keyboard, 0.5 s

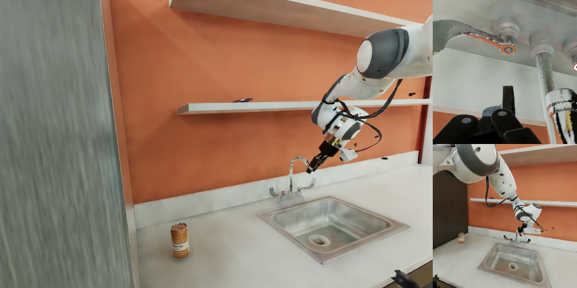R 451 298 995, -40 84 38, -71 -2 -70, 50. Camera 590, -1 15 99, 100 4 0

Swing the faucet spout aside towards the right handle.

> d5 f1 w16 q6 j1
